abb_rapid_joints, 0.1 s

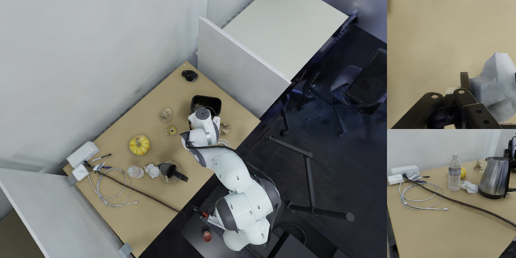R joints -1 7 -25 -130 7 134 -64, 465 -222 101, -4 4 -100, -54 84 5, 45. Camera 273 49 1300, 21 -22 -95, -75 -66 -1
MoveAbsJ [-0.8,6.6,-25.3,-130.3,6.6,134.0,-64.1], vmax, fine, tool0;
g_MoveTo 44.9;

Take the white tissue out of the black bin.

MoveAbsJ [-0.5,10.3,-25.1,-132.0,9.2,141.0,-57.9], vmax, fine, tool0;
g_MoveTo 5.3;
